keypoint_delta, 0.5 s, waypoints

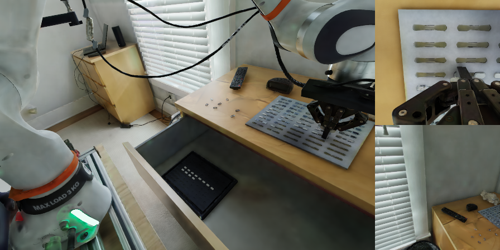R 327 387 387, -1 100 0, -66 -1 76, 0. Camera 407, -10 60 79, 99 16 0

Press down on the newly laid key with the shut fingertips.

R494470505521501480485501520
